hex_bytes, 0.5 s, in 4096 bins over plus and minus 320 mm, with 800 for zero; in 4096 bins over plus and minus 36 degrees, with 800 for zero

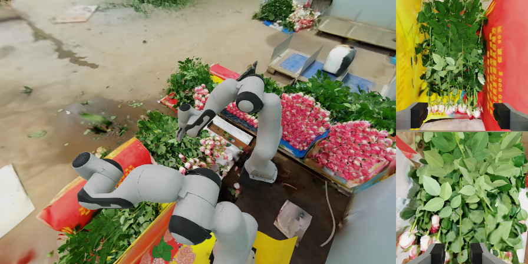R -102 1037 789, -8 100 4, 43 -1 90, 26. L -437 870 330, 0 100 0, -75 0 66, 77. Camera 1251, 0 79 61, 100 0 0

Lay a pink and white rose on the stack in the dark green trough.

8378039907F684F804A8E8018027FF800800800001
